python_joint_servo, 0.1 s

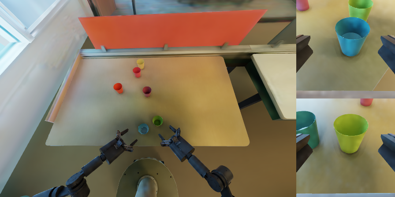R joints -102 75 75 -115 35 43 -27, 503 -118 119, 68 54 -50, 62 -79 0, 78. L joints -82 -66 156 -116 32 39 -40, 467 93 121, 62 -60 -50, -69 -72 0, 78. Torso joints 185. Base. Camera 394 -38 836, 43 5 -90, 4 -100 -4
right.servo_j([-1.787, 1.306, 1.311, -2.004, 0.614, 0.743, -0.479])
right.gripper.move(0.078)
left.servo_j([-1.430, -1.160, 2.716, -2.032, 0.554, 0.681, -0.695])
left.gripper.move(0.078)
torso.move(0.185)
base.move(0.000, 0.000, 0.000)

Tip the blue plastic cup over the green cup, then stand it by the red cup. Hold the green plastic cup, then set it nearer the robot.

right.servo_j([-1.770, 1.305, 1.293, -1.941, 0.632, 0.695, -0.505])
left.servo_j([-1.417, -1.187, 2.701, -1.976, 0.574, 0.641, -0.699])
